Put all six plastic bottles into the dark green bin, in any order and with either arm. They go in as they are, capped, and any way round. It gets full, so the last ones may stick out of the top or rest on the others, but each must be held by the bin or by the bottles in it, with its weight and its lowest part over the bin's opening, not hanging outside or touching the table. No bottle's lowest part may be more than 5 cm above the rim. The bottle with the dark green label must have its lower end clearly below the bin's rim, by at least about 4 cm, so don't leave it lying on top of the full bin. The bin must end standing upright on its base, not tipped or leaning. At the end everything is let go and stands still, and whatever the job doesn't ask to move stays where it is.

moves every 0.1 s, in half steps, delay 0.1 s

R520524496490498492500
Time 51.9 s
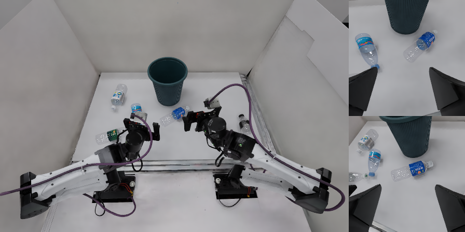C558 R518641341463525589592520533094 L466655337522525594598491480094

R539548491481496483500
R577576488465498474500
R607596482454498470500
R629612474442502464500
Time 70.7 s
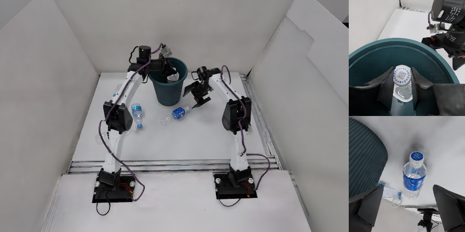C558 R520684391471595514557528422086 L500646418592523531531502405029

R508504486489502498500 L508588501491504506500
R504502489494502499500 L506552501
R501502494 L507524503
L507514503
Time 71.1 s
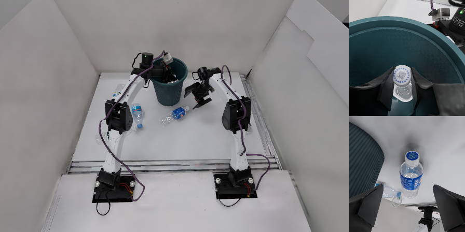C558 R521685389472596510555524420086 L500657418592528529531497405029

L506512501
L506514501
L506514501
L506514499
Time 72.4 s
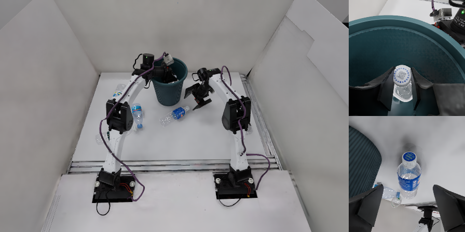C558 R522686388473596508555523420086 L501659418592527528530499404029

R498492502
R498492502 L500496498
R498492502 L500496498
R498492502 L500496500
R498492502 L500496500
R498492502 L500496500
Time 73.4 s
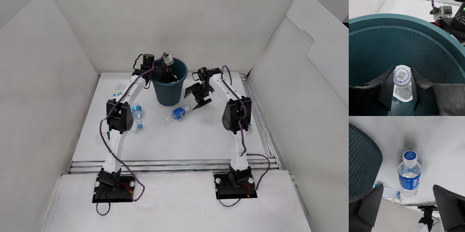C558 R522685388473596509555523420086 L501659418592527528529499404029

L500496500
R496518509502500502494 L500496500500500500524
R491538516504498501494 L498496500500500500524
R487566519504498501488 L500496500500500500520
R484592513500498500488 L500496500
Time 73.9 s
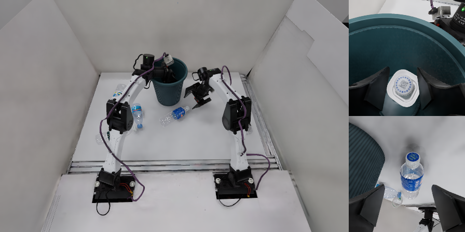C558 R521687390472595512555526421079 L501659418592527528529499404052

R487602508496500499488 L500496500
R485602507496500499490 L500496500
R486596501491500498493
R489594494489498496500
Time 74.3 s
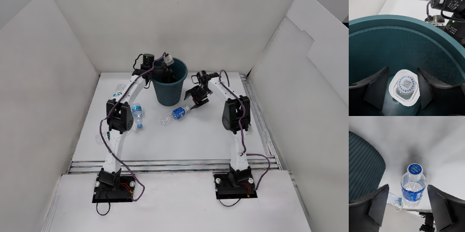C558 R520694392471595515554529421064 L501658418592527528529499404052

R492580491487498496500
R494568489489500496500
R495558487489500496500
R497556484489500496500
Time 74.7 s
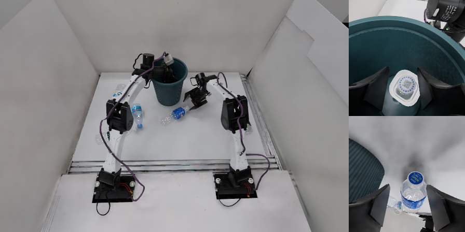C558 R520697393471595514555529421063 L501658418592527528529499404052

R497552484487498496500
R497552484487498496500
R497546486489498496500
R498534488491500498500
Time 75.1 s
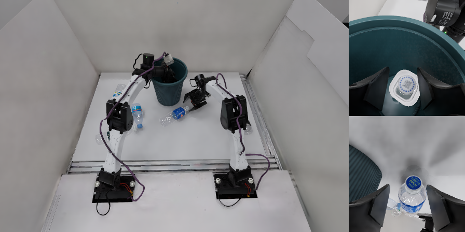C558 R519701392471595512555527421063 L501658418592527528529499404052

R501514494
hold
R503496504
R503498504
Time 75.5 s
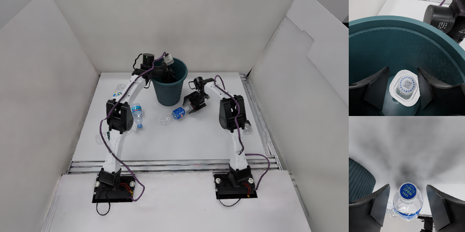C558 R519704391472596509555524420063 L501658418592527528529499404052

R502498502
R500498502
R502498502
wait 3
R500498500500500500494
R500498500500500500494
R500498500500500500488
R502498500500500500488
R500498500500500500488
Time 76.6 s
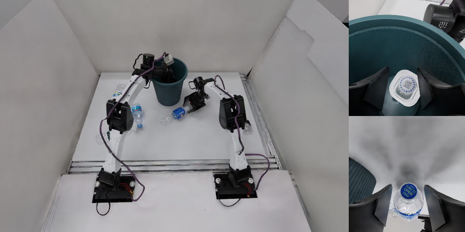C558 R519704391472596509555524420052 L501659418592528528529499404052

R500498500500500500488
R500498500500500500488
R500498500500500500488
R500498500500500500488
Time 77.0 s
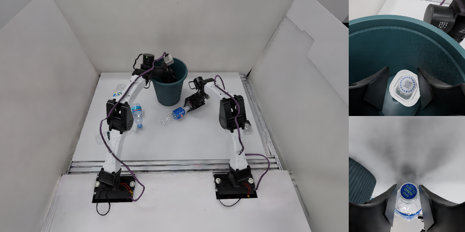C558 R519704391472596509555524420035 L501659418592528528529499404052

R500498500500500500488
R500498500500500500488
R500498500500500500494
R500498500500500500494
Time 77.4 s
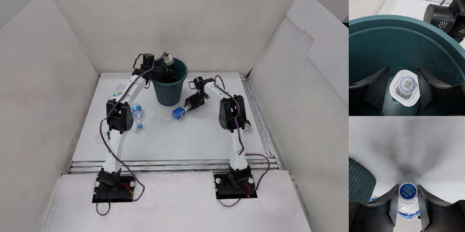C558 R519704391472596509555524420029 L501659418592528528529499404052

R500498500500500500494
R500498500500500500504
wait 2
R501480504504494501500 L493482503500498500500
R500462510509490502500 L485466507500496500500
R501436528525480503500 L468440522506486501500
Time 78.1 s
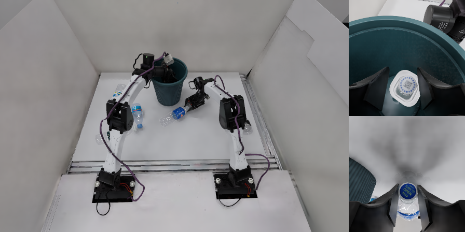C558 R519704391472596509555524420029 L501657418592527528529499404052

R500412545542468506500 L454428537508480501500
R508394553556458504500 L412426541504472501500
R514372566570450503500 L377428541498466500500
R523348571579446499500 L337450532484458503500
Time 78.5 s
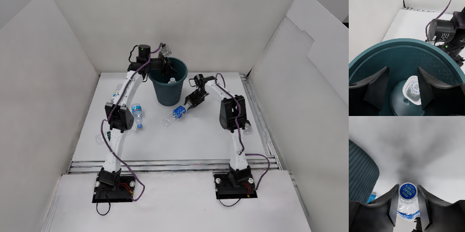C558 R519699393470594515565531431029 L496643422591522535534508406052

R529336570584446494500 L317448524480452504500
R537326556583448489500 L309446521481442506500
R543320545583454485500 L308444517483434509500
R547314534573470490500 L314464516483428515500
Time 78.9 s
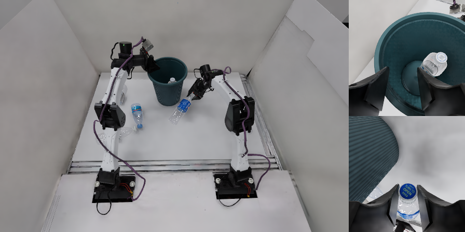C558 R523679400465586538580549464029 L466642430579529554557499418052

R550308527567484498500 L316504518475424521500
R549306521552504515500 L324552514468426522500
R546306518540518531500 L328584507462428523500
R541304515531528545500 L337604498457434522500
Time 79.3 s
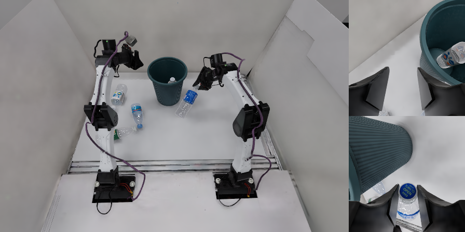C558 R530658402463576554580555477029 L444644433558541571578498437052

R535306504523532557500 L339616485455438521500
R528314499523530557500 L347614478457444518500
R521320494524528552500 L354632472454448517500
R516334497530522539500 L370626469458452516500
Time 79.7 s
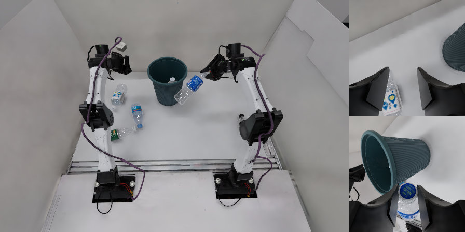C558 R537636404459563566562572469029 L423658432534558574592497460052

R513342502538516530500 L386624468462458515500
R511360504541512515500 L409612470468464512500
R511376506544508506500 L424596475474470511500
R509394506541506501500 L444574484481476510500
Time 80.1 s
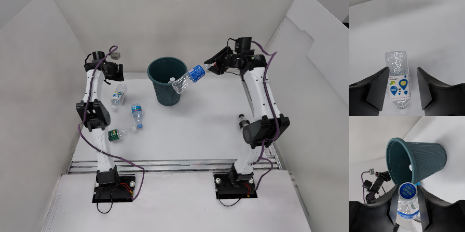C558 R539622403459553574550581470029 L408673428518572567597497477052

R509408506538504497500 L458560492487482506500
R507422505532504498500 L468544494491486506500
R505430503528502499500 L475530498494490503500
R505434503526502499500 L477522498496490503500
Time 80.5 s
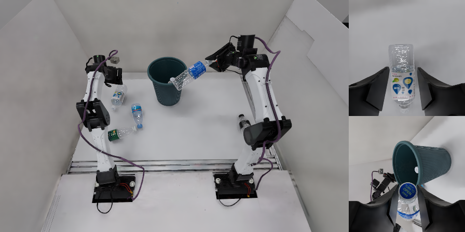C558 R539617403460548578550583475029 L405680427513576564598498482052

R504436501526502499500 L477520498496490503500
R504436501526502499500 L477516498498490502500
R502436502526500499500 L477516498498492502500
R502444502522500500500 L481514497498492502500
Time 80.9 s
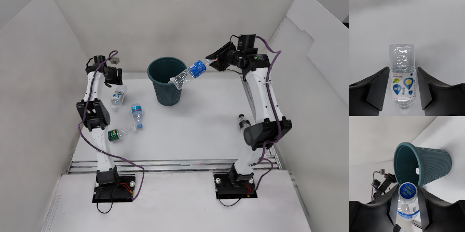C558 R539615404460546580549584477029 L404681427513576563598498483052

R502460502516500499500 L486504499498494502500
R501480504510500498500 L494498501
R501496504 L500496502
R501504504 L502494502
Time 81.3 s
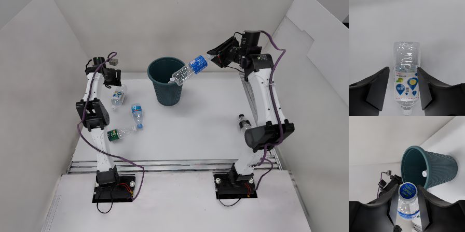C558 R540609403460538583549586484029 L401683426510577563599499486052

R500506502 L504494501
R500506500 L504494501
R500508500 L504496501
R500506500 L504496501
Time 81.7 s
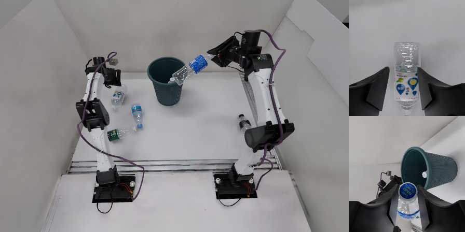C558 R540608404460538584550585485029 L401682427509577563599499486052

R500506500 L504500499
R500506500 L504502497
R500506500 L505504495
R500506500 L503504495
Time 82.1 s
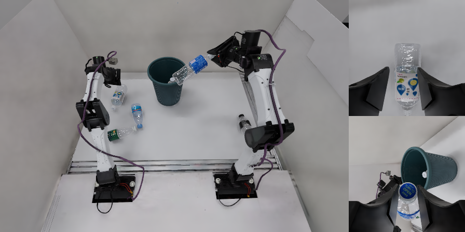C558 R540608404460538584550585485029 L401682427509577564599499486052

R498506500 L504502497
R500506500 L504502497
R500506500
R500506500
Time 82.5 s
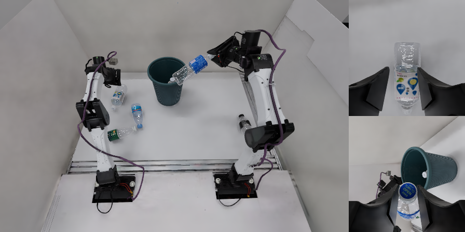C558 R540608404460538584550585485029 L401682427509577563599499486052

R494492513509502492507 L501510504502502500540
R490480524521502484500 L501518508502502502540
R477454541540506472500 L504530509502502502530
R459434554556506463500 L506534511
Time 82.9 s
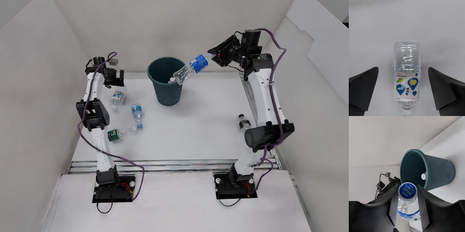C558 R540607404463536586553584487030 L401684427509578562599499486091

R441416566569508455500 L505538513506504501500
R434410573574512452500 L507534515506504501500
R436420573572520452500 L508526519509504502500
R439430568567524455500 L508520523511504502500
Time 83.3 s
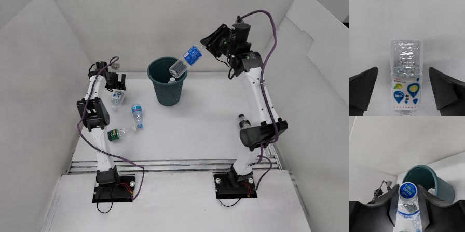C558 R530596410468516593569572511030 L402691426510579561599498486093

R444454561555526459500 L510528521509504502500
R447468557548528463500 L509536517506502501500
R455510555528524466500 L507540517
R458548557513518469500 L507544517
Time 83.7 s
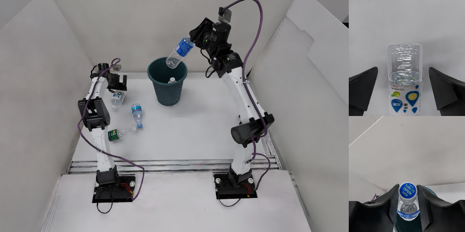C558 R518590417477498597583552521030 L403695428510578562599499485093

R462576558501514471500 L505544515
R462590558495510471500 L504542511
R457594553494508469500 L504534509
R450592548494506467500 L504526509502500500500
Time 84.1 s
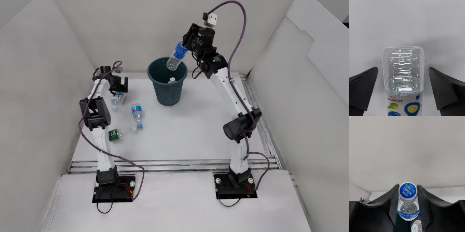C558 R513600425482500598591539516030 L403700429510578562599499485093

R448594540492506467500 L504518509
R448596536492504467500 L503514507
R455598531490504469500 L504508509
R460598526491504471500 L502500510
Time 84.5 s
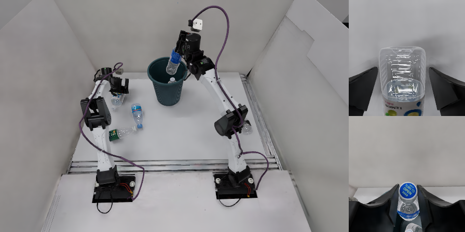C558 R504614431484506598596524514030 L403703428510578561599499485093

R464594523493504475500 L502500510
R465590521494504477500 L502500510
R463588519494504481500 L502500510
R461596521494504481500 L501500506
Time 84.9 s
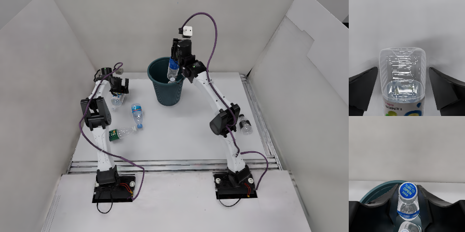C558 R500623433485511598598515513030 L403703429510578562599499485093

R461600521495502483500
R465594519497502484500
R468592516497502486500
R470594516500502488500
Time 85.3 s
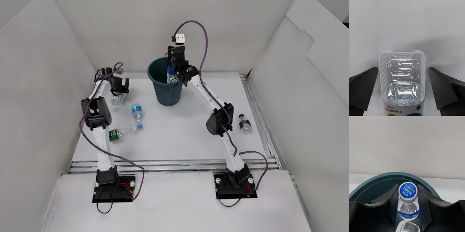C558 R496635434487515598599507512030 L404703430510577563599499485093

R470600514498502490500
R474604511498502490500
R479590508497502493500
R485578505497502494500
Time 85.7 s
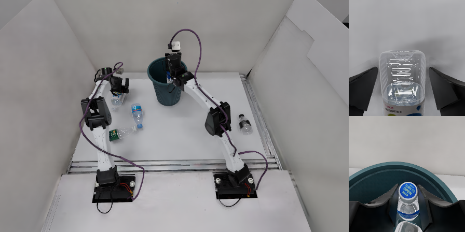C558 R493646435488517598599502512030 L404703430510577563599499485093

R489554504
R491542504
R491532504
R491530504
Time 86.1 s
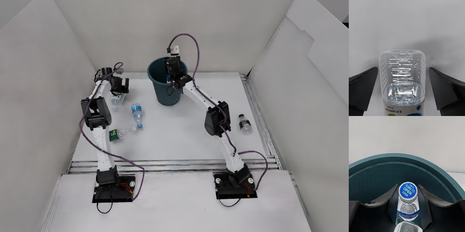C558 R493650435488518598599500512030 L404703430510577563599499485093

R493530503
R491532504
R493530503
R494528503
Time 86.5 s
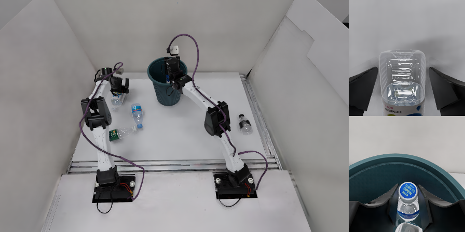C558 R492651435488517598599501512030 L404703430510577563599499485093

R500520500
R502506500
R502494500
R502488500
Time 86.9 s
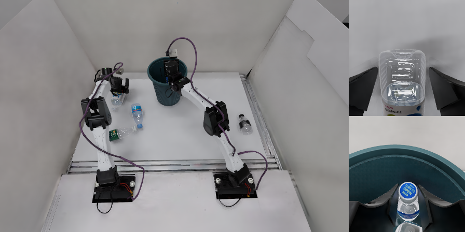C558 R491656436489519598599499511030 L404703430510577563599499485093

R502488500
R502488500
R502488500
R502488500
R502490500
R502490500
R500488500
R500490500502500500519 L502498500500500500494
R500490500502500500519 L502498500500500500494
R500490500502500500515 L500500500500500500488
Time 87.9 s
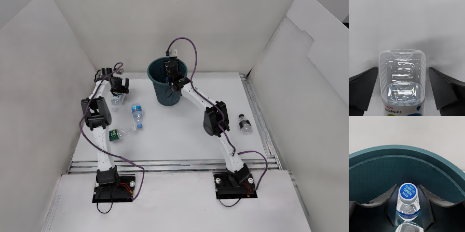C558 R492656436489519598599499511040 L404703430510577563599499485090

R500490500 L500498500500500500488
R500492500 L500498500500500500488
R500496500 L500498500500500500488
L500498500500500500488
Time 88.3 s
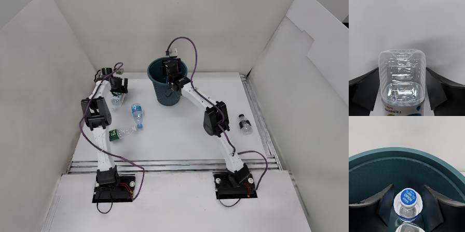C558 R492655436489518598599499511048 L404703430510577563599499485074

L500498500500500500488
L500500500500500500488
L500498500500500500488
L500498500500500500488
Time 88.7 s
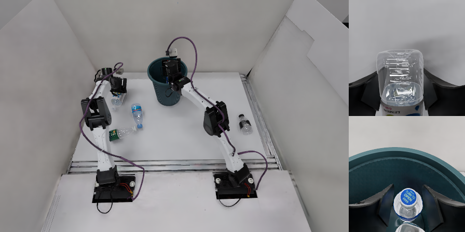C558 R492654436489518598599499511048 L404703430510577563599499485057

L500498500500500500488
L500498500500500500488
L500498500500500500494
L500498500500500500494
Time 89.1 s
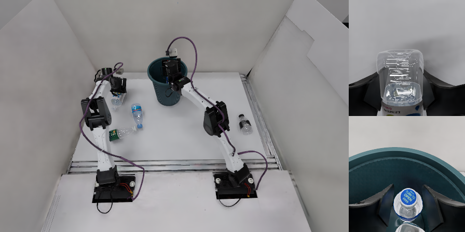C558 R492654436489518598599499511048 L404703430510577563599499485056

L500498500500500500494
L500500500500500500504
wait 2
R498484490498498500500 L503484495498500498500
R494468481498498498500 L506470489495498495500
R474434458499490496500 L516442479491490483500
R454402437503482495500 L524414475493484475500
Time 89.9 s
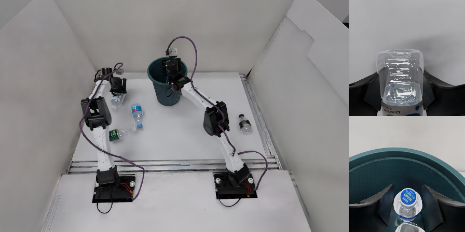C558 R491654435489519598599499511048 L404703428511579561599497486056

R439376402511468496500 L536384465492474459500
R436358374518458499500 L548364452492464449500
R447372359524450500500 L555348447491458441500
R454388362531446504500 L557342447492456436500
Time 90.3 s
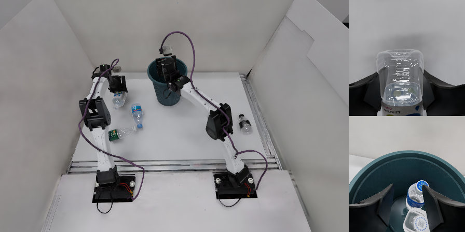C558 R484640422477517596597495524048 L409694422517581555598480499056

R460424363540442505500 L557354445488454435500
R458454361545436504500 L554372441484454434500
R450470353555430500500 L551384438480452435500
R443462346563424500500 L549388436476452435500
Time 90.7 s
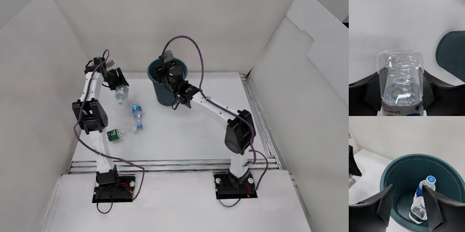C558 R481631400454504589588490546048 L418676415528578555586454521056

R435452349571424499500 L547394434474452438500
R434448354577426500500 L546398439475454440500
R433454372577432500500 L542410441475458444500
R436468384575438498500 L537416446476462448500
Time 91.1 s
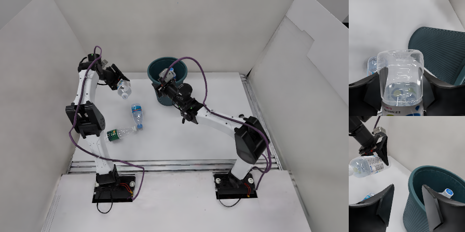C558 R473629381428484567568472567048 L425661407537576554564437544056

R441480403567448498500 L532426453477468455500
R446494417560454497500 L527434458480472459500
R451520434548462495500 L522444463484476466500
R454544450537470491500 L518450466487480472500
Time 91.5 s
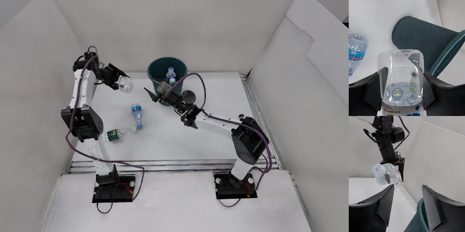C558 R465619367415463536552448568048 L430652401544573552540432562056

R462556462524478489500 L513456473492484479500
R468556471517482491500 L510464478495490483500
R478552480508486490500 L505474485498494488500
R483552487501490492500 L504480489499498492500
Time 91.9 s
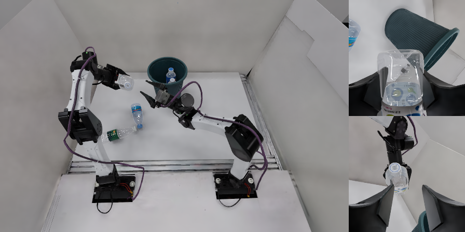C558 R462620363412460526547440565048 L432648398546572552531432566056

R484552491496492491500 L500484490
R487554494494494491500 L501484492
R485556495494494491500 L499484494
R485556495494494489500 L499482494
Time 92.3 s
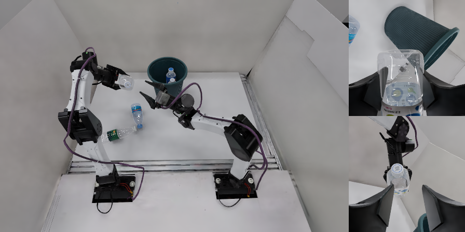C558 R462620363412459524546438564048 L432648398547572551530433568056

R487552496494494491500 L499484496
R491538498495496493500 L497484496
R496516499 L497486496
L498490498
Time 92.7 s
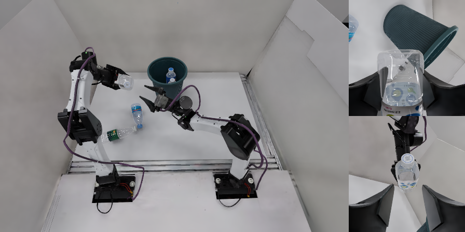C558 R460627362410464523542438566048 L432647397548572551529432568056

R500496500 L500494500
R500496500 L500500502
R502496500
R500496500
R500496500
R502496502
R502496502
R502496502
R502496502
R481492508498500498514
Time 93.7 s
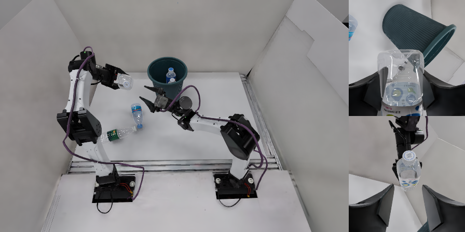C558 R460627362410464522541438567048 L432645397548571552529432567056

R460486514496500499514
R431472521494498499511
R412470529494498499500
R414476530491502498500
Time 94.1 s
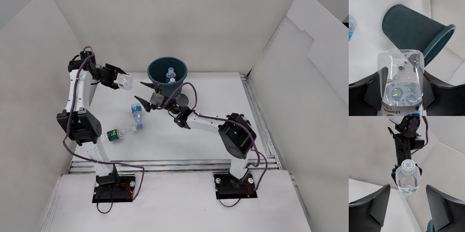C558 R454623362410462520541438567062 L432645397548571552529431567056

R426484530491504496500
R448492526493506495500
R462492523495506497500
R479502520495506497500
